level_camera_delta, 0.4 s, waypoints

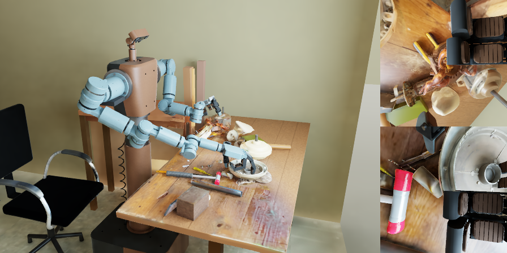R 233 810 1597, -20 98 6, -88 -20 43, 106, tips -71 -58 117, -112 -183 109, -86 -194 106, -14 -82 62, 5 -92 54. L 162 703 2168, 53 83 -19, -20 34 92, 147, tips -81 47 121, -118 210 87, -92 222 82, -12 82 61, 8 92 53. Camera 848, 0 34 94, 100 0 0

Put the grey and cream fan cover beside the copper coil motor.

R490469502499500500471t502500500i501501501m500501500r500500500l500500499 L500500500500500500500t500500500r500500500
